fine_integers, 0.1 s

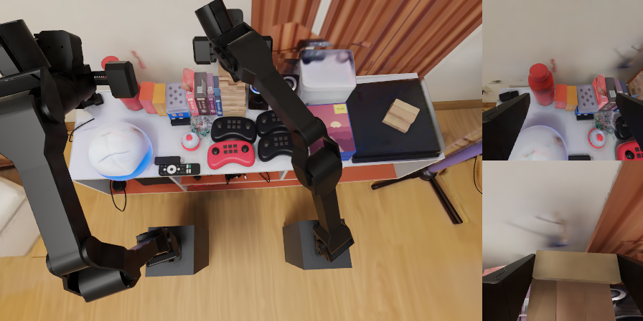R 504 17 255, 74 -1 -68, -3 -100 -1, 71. L 355 288 370, 78 -2 -63, -2 -100 0, 85. Camera 12 13 810, 31 -1 -95, -4 -100 -1
50430,1720,25459,-28766,483,-12610,7123,35507,28812,37002,28247,-279,13462,8478

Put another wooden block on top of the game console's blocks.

50343,1681,25865,-28708,475,-12667,3044,35489,28835,37005,28253,-288,13461,8484
